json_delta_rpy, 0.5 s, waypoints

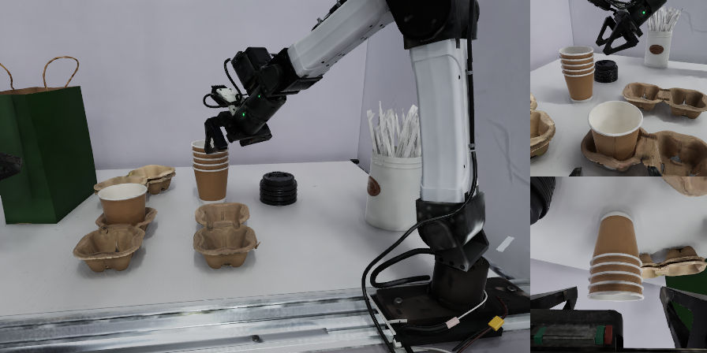R 406 -108 154, 63 43 -64, -57 82 -1, 91. L 248 252 168, 32 -95 -4, -95 -32 1, 36. Camera -395 -84 339, 94 -13 -31, -13 -99 0

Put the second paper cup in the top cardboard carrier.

{"right": {"position": {"x": 6.5, "y": 1.6, "z": -2.7}, "rotation": {"roll": 1.0, "pitch": -0.1, "yaw": 0.3}, "grip": 1.00}, "left": {"position": {"x": 0.0, "y": -0.1, "z": -0.1}, "rotation": {"roll": 0.1, "pitch": -0.1, "yaw": -0.1}}}
